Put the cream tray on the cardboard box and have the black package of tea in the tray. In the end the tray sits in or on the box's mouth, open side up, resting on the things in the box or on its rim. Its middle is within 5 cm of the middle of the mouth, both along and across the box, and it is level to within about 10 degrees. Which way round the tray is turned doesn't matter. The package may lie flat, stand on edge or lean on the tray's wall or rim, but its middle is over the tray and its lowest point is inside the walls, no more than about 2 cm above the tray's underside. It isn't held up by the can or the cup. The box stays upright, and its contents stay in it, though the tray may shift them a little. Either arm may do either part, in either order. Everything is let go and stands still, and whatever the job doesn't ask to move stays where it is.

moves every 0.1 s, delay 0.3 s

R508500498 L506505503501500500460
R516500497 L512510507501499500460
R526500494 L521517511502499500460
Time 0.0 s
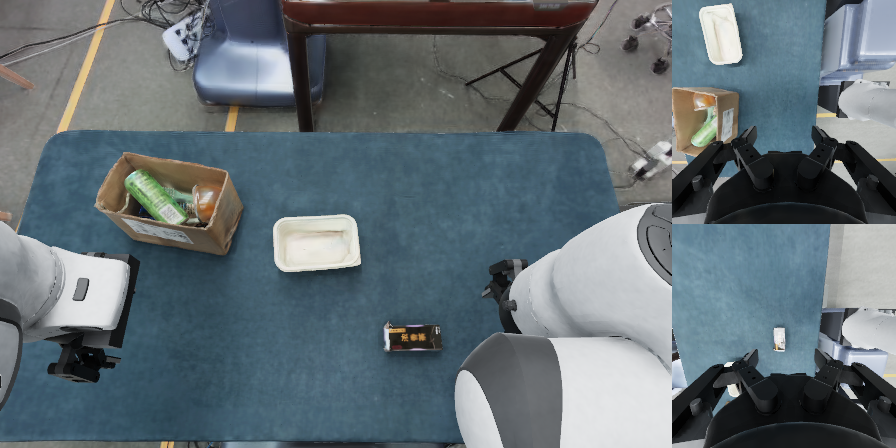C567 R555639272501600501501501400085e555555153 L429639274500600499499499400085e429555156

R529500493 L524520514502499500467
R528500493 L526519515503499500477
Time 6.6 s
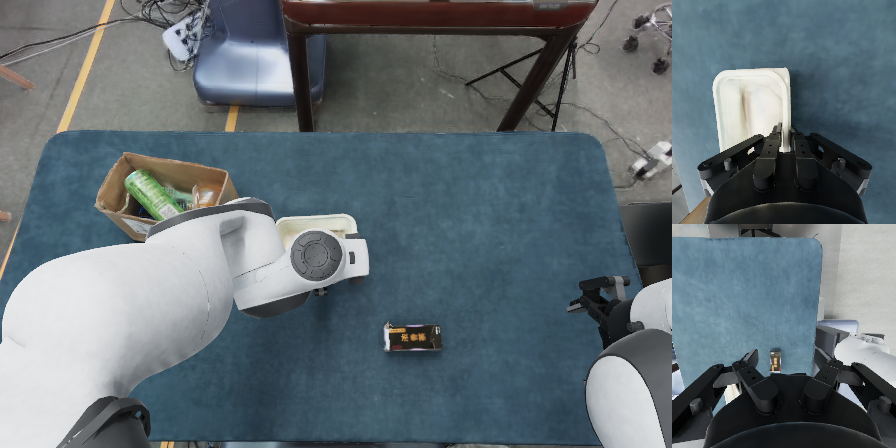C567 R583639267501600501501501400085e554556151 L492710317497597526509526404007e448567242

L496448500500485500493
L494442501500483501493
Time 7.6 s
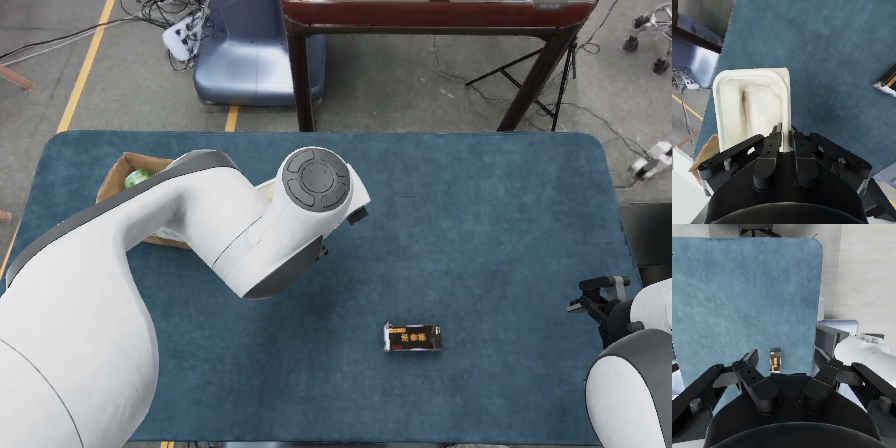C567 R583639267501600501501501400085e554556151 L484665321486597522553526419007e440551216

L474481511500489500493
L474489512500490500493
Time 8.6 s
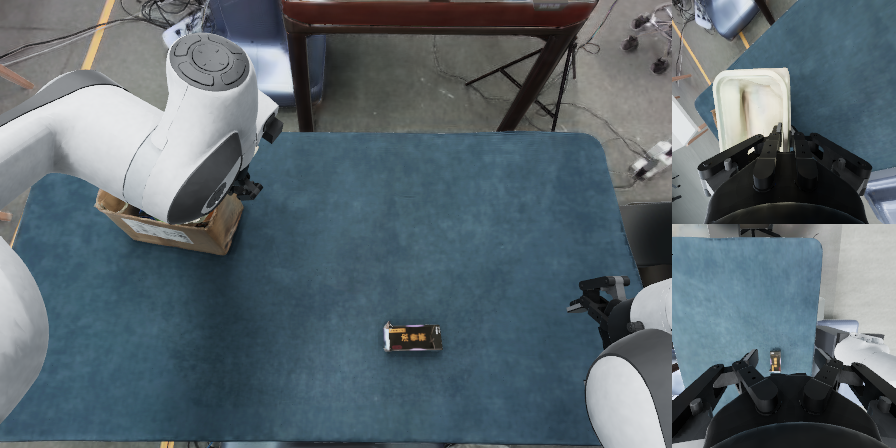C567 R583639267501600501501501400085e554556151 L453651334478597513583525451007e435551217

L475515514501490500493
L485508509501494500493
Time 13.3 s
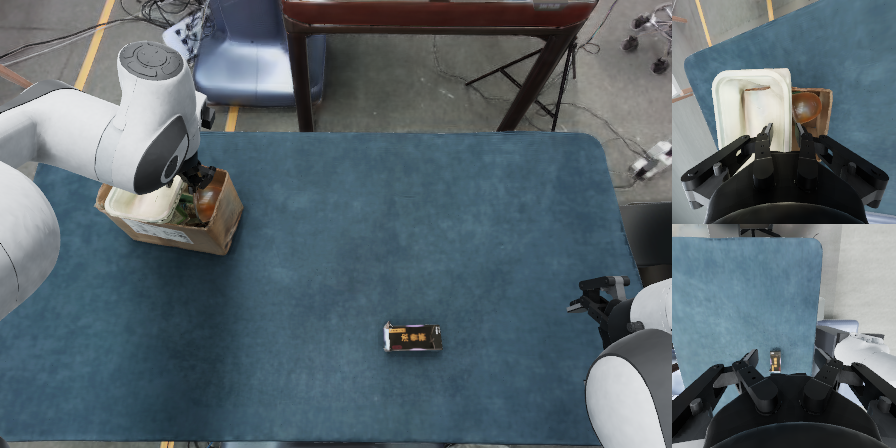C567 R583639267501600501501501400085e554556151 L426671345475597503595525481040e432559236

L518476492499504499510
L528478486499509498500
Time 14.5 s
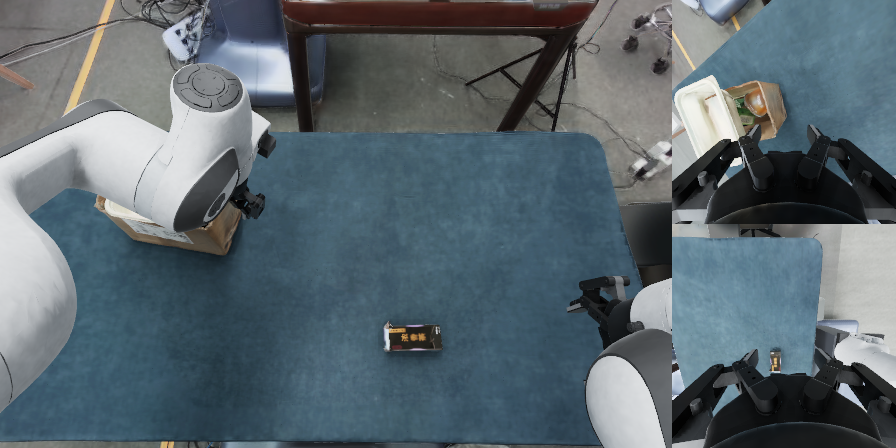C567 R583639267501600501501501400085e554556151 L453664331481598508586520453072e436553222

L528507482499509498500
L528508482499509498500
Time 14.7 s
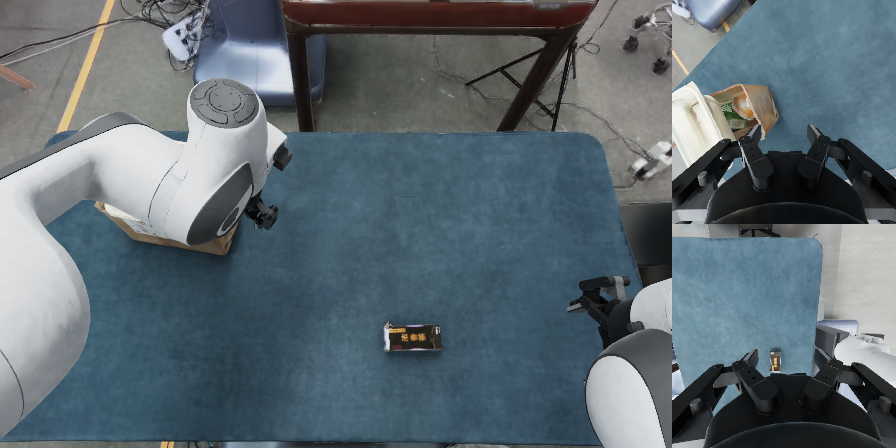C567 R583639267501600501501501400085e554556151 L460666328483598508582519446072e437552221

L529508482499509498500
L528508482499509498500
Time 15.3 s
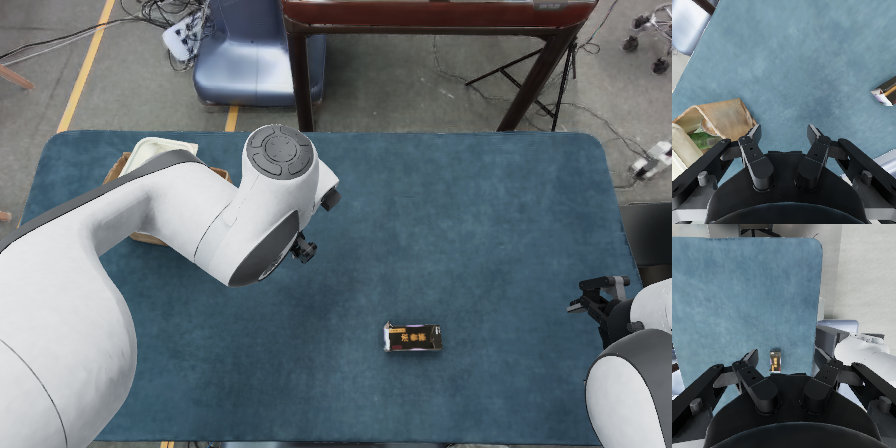C567 R583639267501600501501501400085e554556151 L476670318488599509571515431072e439552218

L528509484499509498500
L528510483499509498500
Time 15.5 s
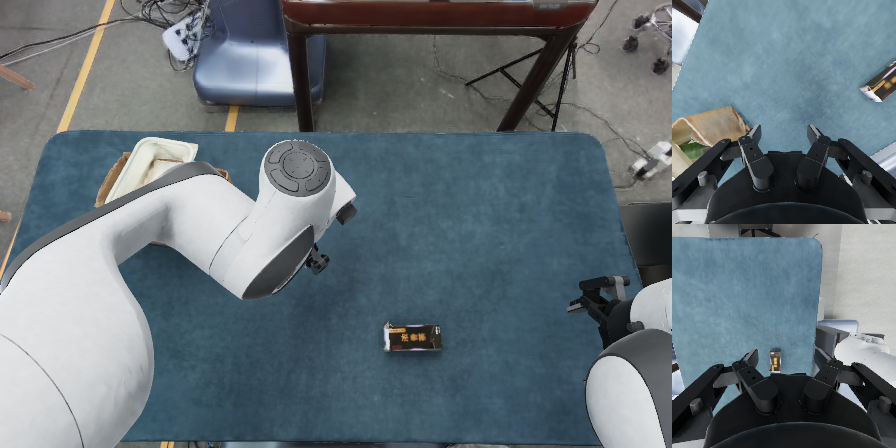C567 R583639267501600501501501400085e554556151 L483672314490599510565514425072e440552217

L528511483499509499500
L528510484498509499500
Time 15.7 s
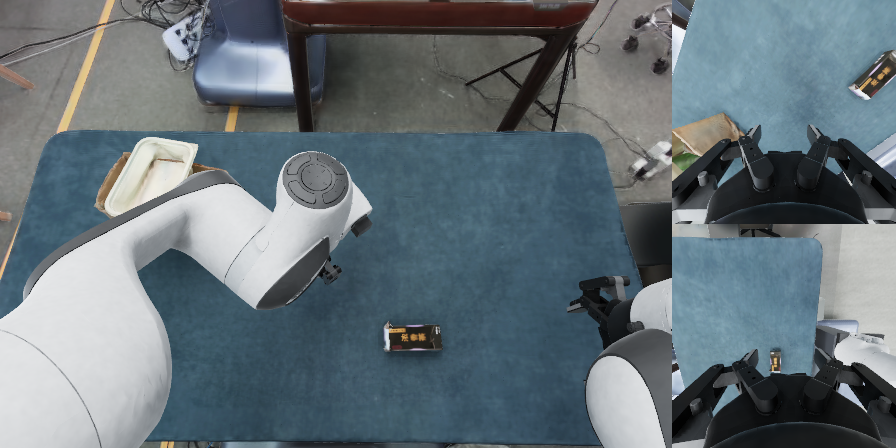C567 R583639267501600501501501400085e554556151 L490674310492599509558512420072e442552217

L528510484498510499500
L528510484498510498500
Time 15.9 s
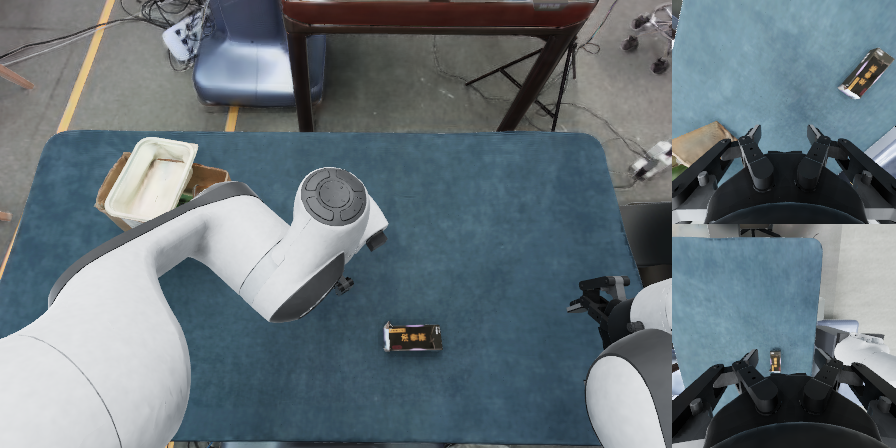C567 R583639267501600501501501400085e554556151 L496676306493599509553511416072e443552218

L528511484498509498500
L528511483498509499500
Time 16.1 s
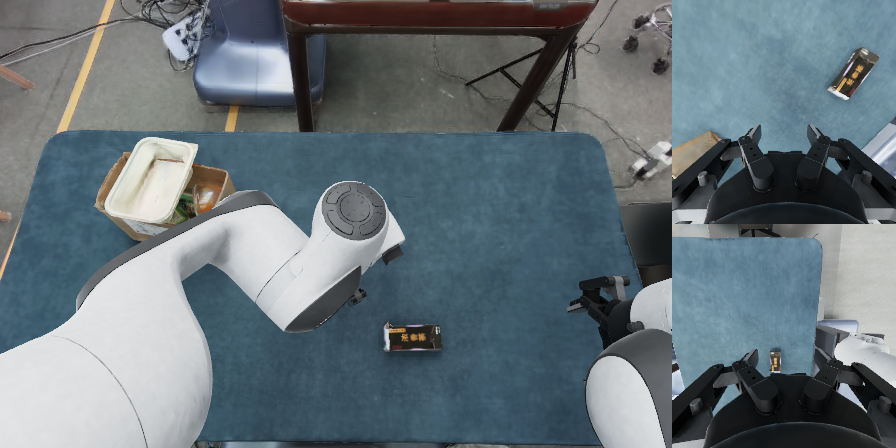C567 R583639267501600501501501400085e554556151 L502678303494600508546509412072e445553219

L528511484499509499500
L528511484499509499500
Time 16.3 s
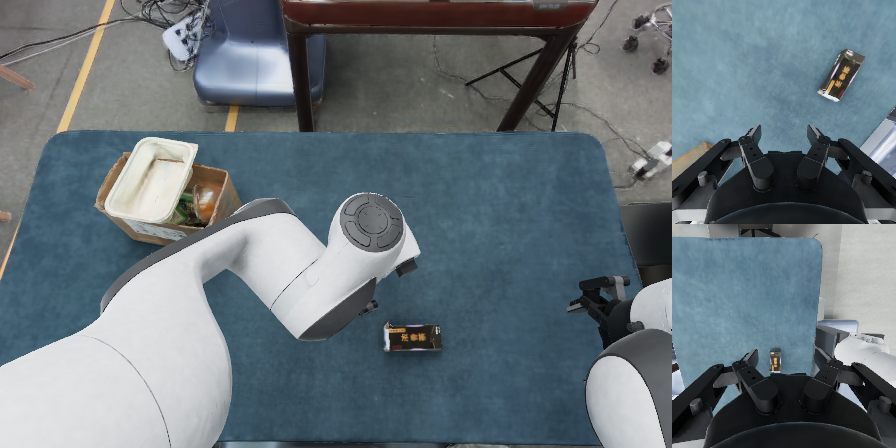C567 R583639267501600501501501400085e554556151 L508681299496600507540508409072e446554220

L527512485498510499500
L528512486498510499500
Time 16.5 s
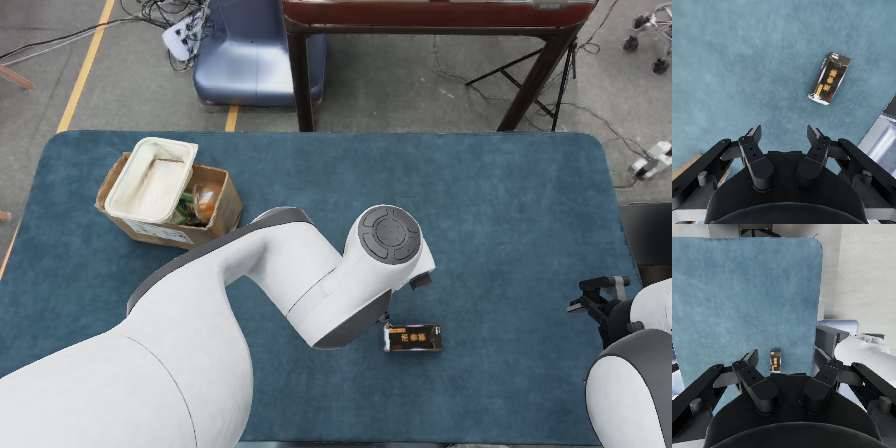C567 R583639267501600501501501400085e554556151 L514683295497600506533506406072e448555222

L528512486499509499500
L527513484499509500500
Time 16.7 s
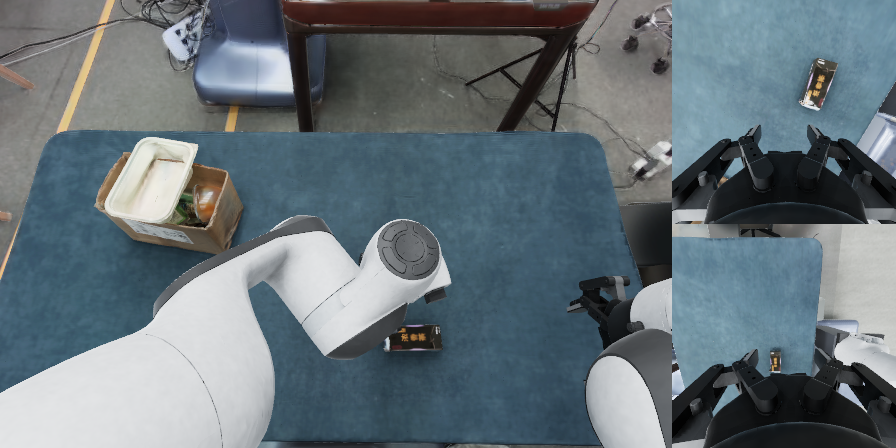C567 R583639267501600501501501400085e554556151 L519685293498600505528506404072e449555223

L516508491499505500500
L514507494499504500500
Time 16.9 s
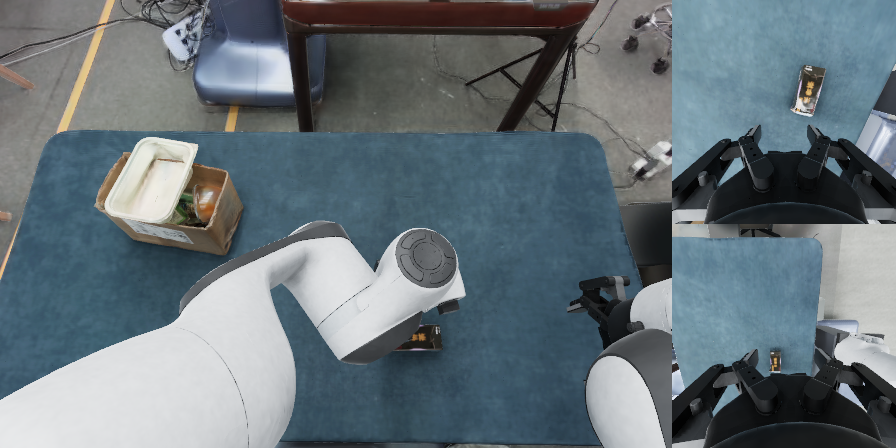C567 R583639267501600501501501400085e554556151 L526688289499600503519504402072e452557226

L513507494499506500500
L517510489499506500500
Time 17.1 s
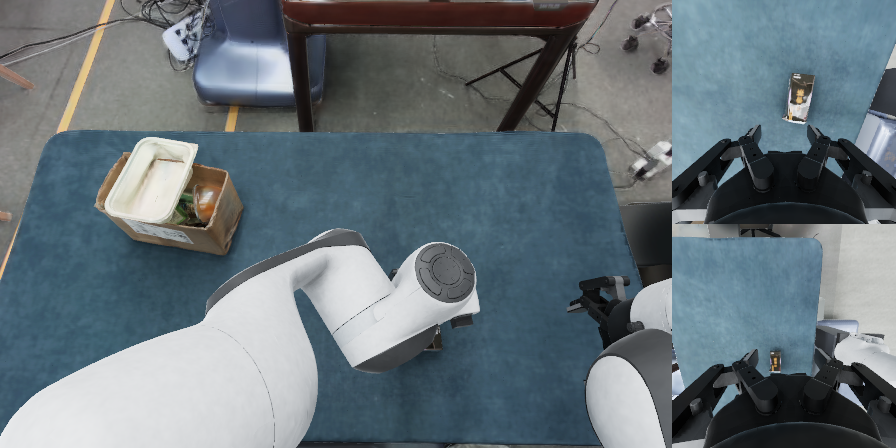C567 R583639267501600501501501400085e554556151 L530690286499600503514503401072e454559227

L511506494499503500500
L506505499500502500500
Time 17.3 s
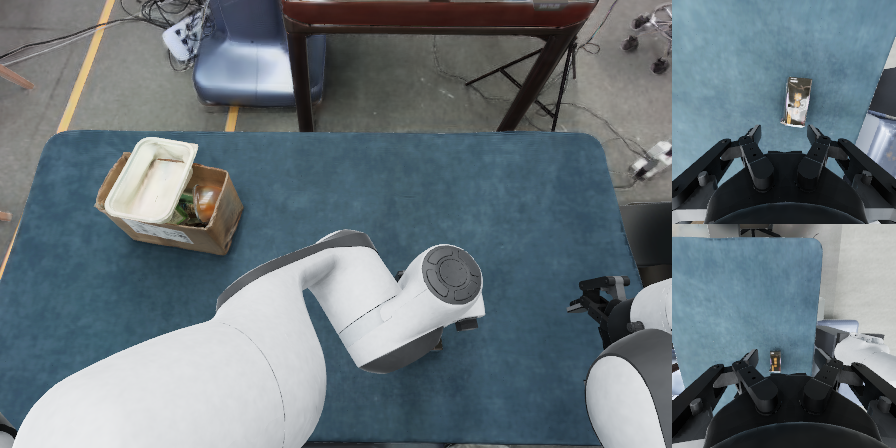C567 R583639267501600501501501400085e554556151 L532691285499600502511502401072e455560228

L506506498500503500500
L508508496499503500500
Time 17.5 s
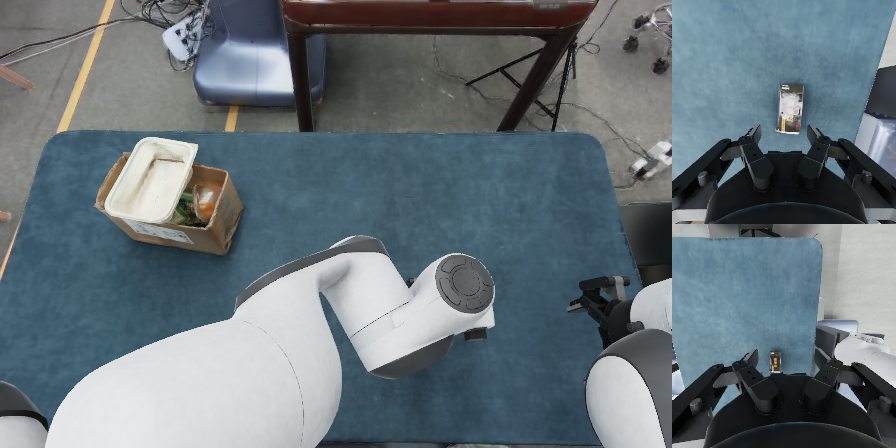C567 R583639267501600501501501400085e554556151 L536693282499600501506501400072e457561230

L508506497499502499500
L506504499500502500500
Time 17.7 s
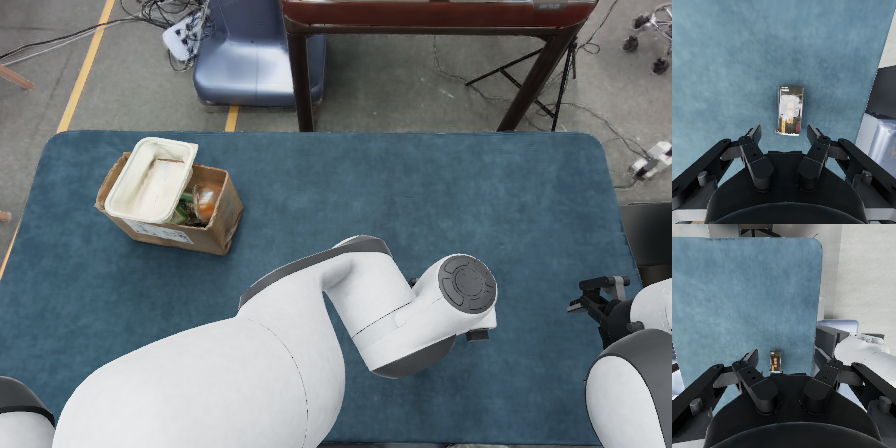C567 R583639267501600501501501400085e554556151 L538694282499600501504501400072e458562230

L505504497500502500500
L506504497500502500500
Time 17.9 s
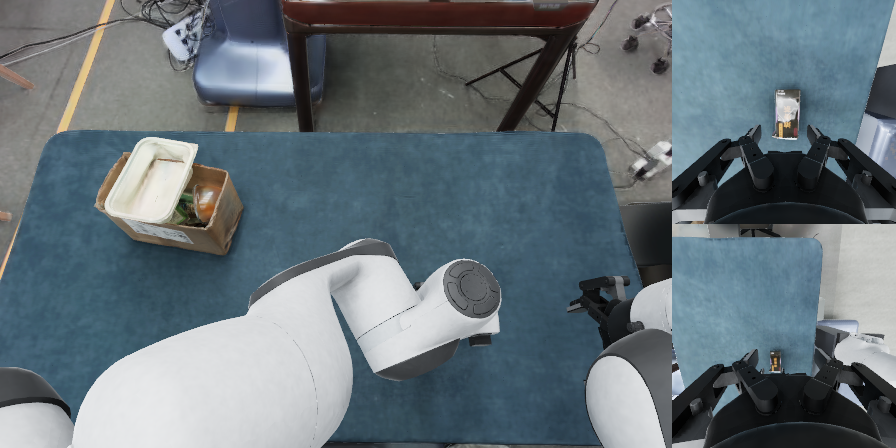C567 R583639267501600501501501400085e554556151 L539696281499600500502500400072e459563231

L505504498500502500500
L503503500
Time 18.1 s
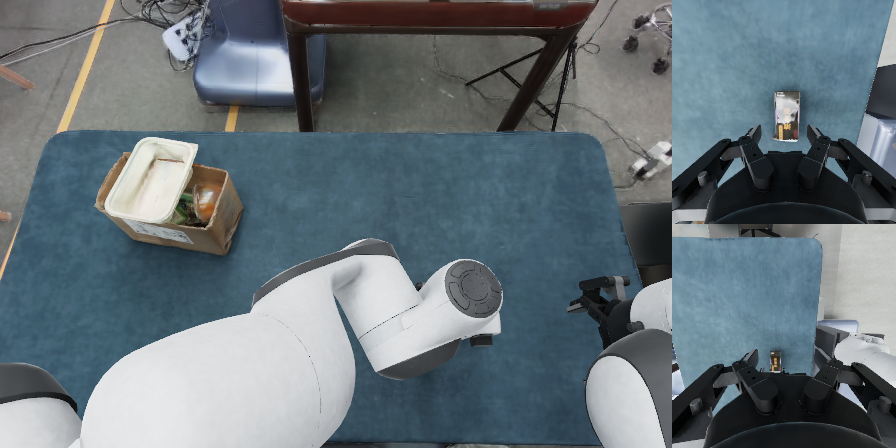C567 R583639267501600501501501400085e554556151 L540697280499600500501500400072e459564232

L502502500
hold
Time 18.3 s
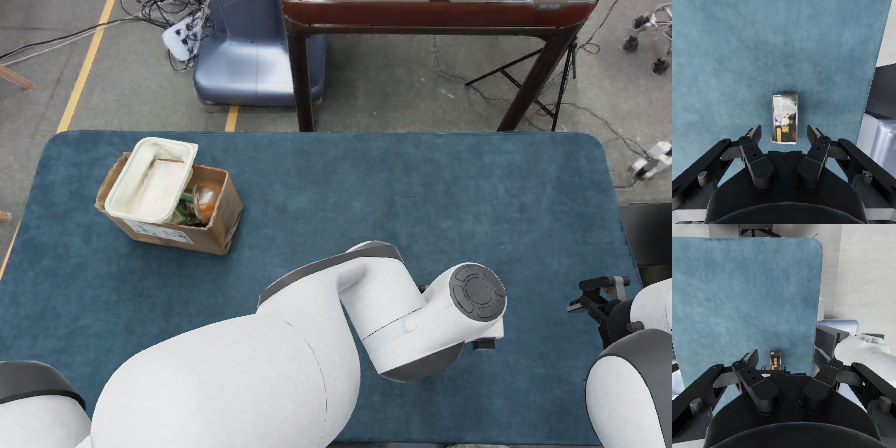C567 R583639267501600501501501400085e554556151 L541698280499600500499500400072e460564232

hold
hold
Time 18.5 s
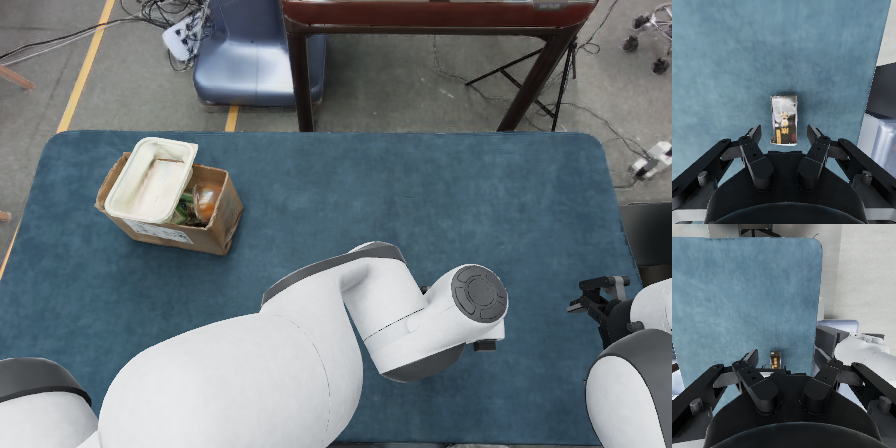C567 R583639267501600501501501400085e554556151 L542698279499600500498500400072e461565233

hold
L499511499500498499500
L497519499500496499500
L496523498500496500500
L498511499
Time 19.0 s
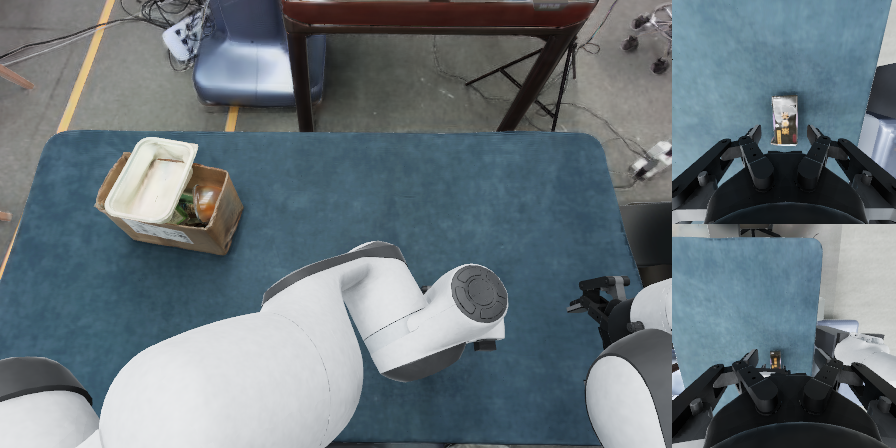C567 R583639267501600501501501400085e554556151 L542699280500600500499500400072e461565233

L501506500
L500507500
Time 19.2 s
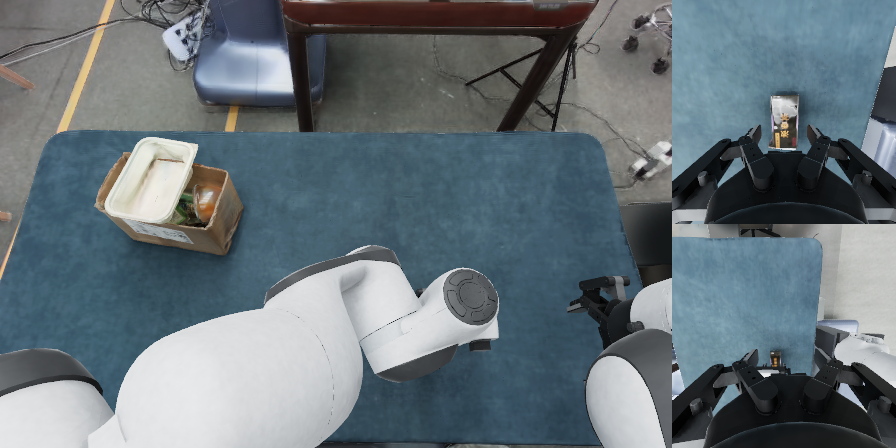C567 R583639267501600501501501400085e554556151 L541704279500600500502500400072e462567235

L499511500
L500509500
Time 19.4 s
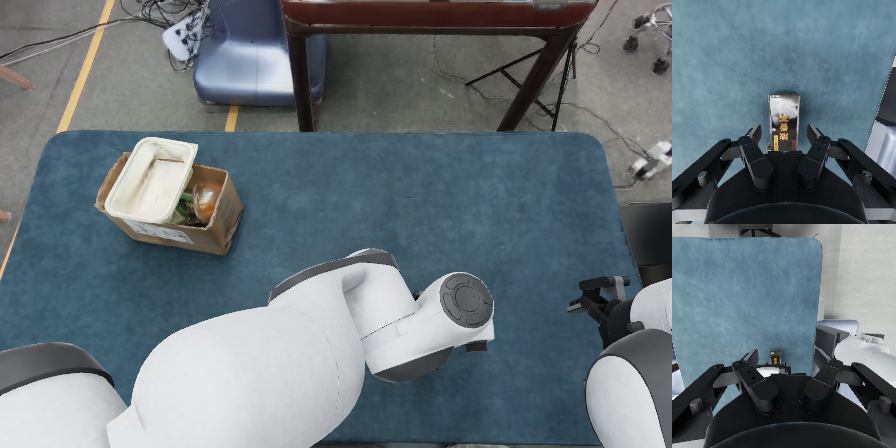C567 R583639267501600501501501400085e554556151 L541706279500600500503500400072e463568236

L501506500
L501506500
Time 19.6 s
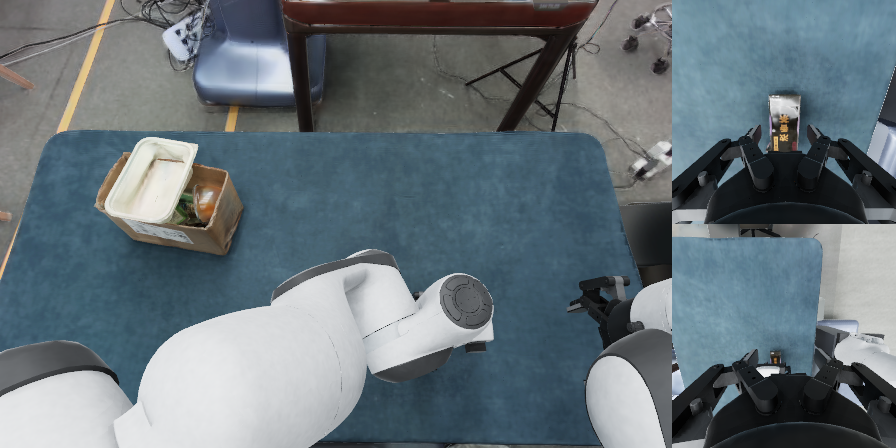C567 R583639267501600501501501400085e554556151 L541707279500600500503500400072e463569236

L500508500
L500507501
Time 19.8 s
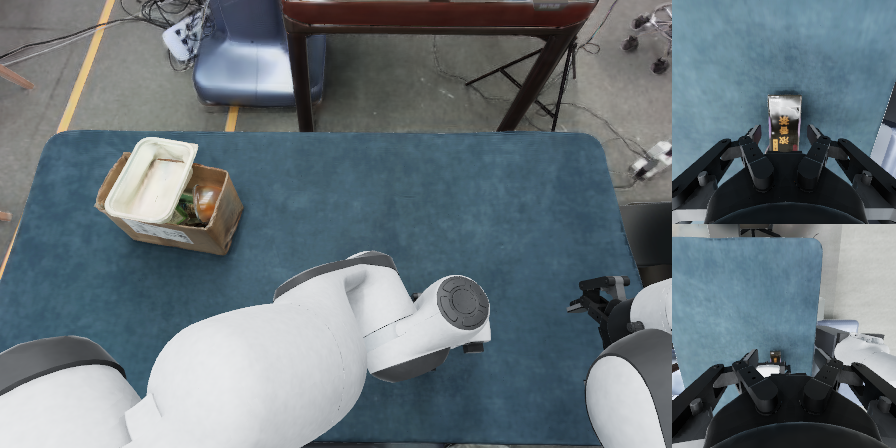C567 R583639267501600501501501400085e554556151 L540709279500600500503500400072e464570237

L500503500
hold
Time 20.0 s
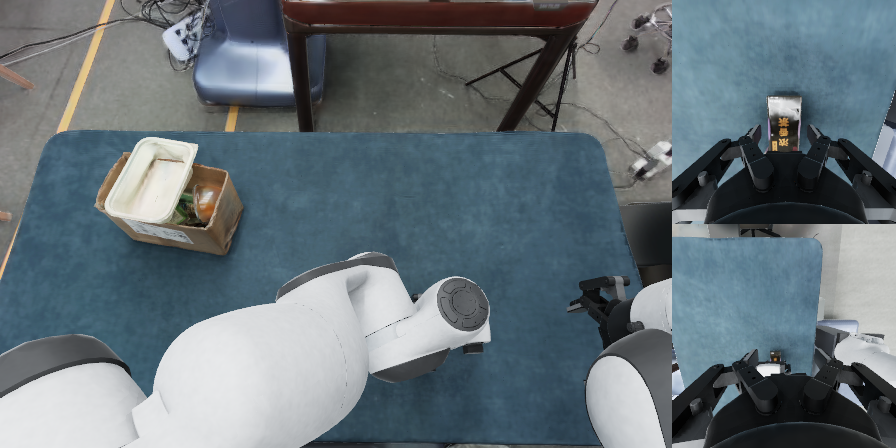C567 R583639267501600501501501400085e554556151 L541711279500600500503500400072e465570237

hold
hold
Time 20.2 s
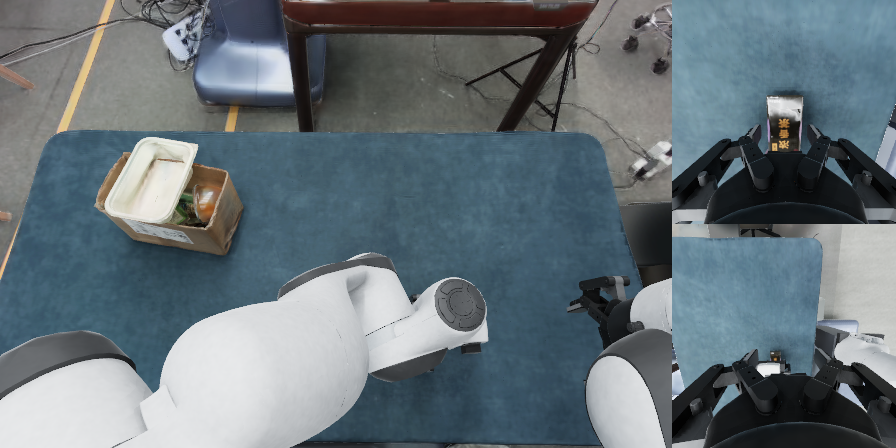C567 R583639267501600501501501400085e554556151 L540712279500600500503500400072e465571238

hold
L500499500500499500460
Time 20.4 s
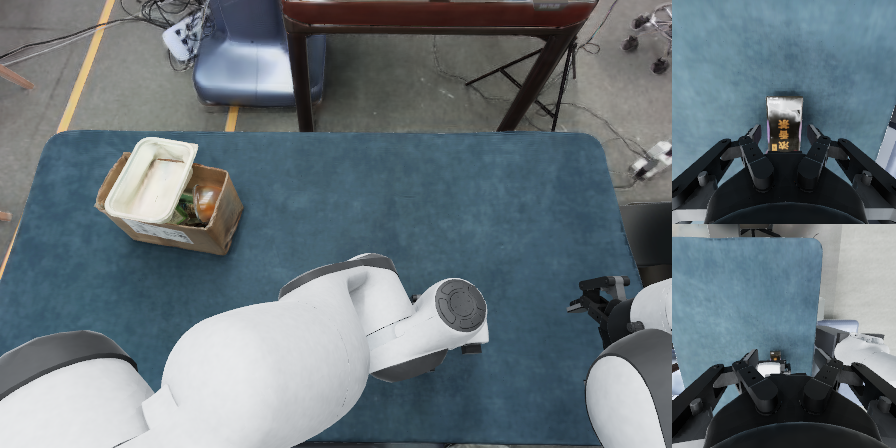C567 R583639267501600501501501400085e554556151 L541712279500600500503500400072e465571238

L500499500500499500460
L500499500500500500460
L500499500500500500460
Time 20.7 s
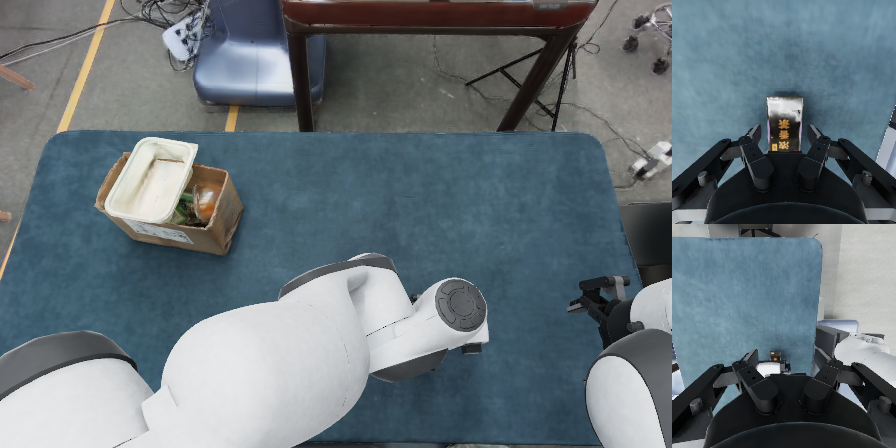C567 R583639267501600501501501400085e554556151 L541712279500600500503500400070e465571238

L499500500500500500460
L499501500499500500460
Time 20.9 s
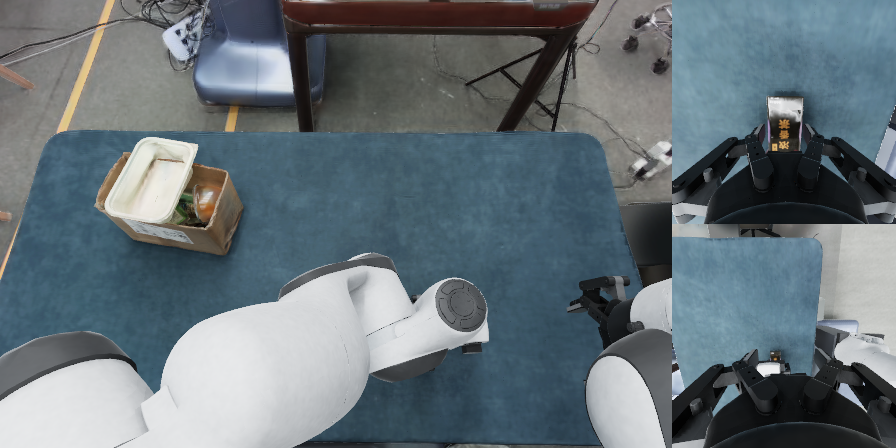C567 R583639267501600501501501400085e554556151 L541712279500600500504500400055e465571238

L500500500499500500460
L500500500499500500460
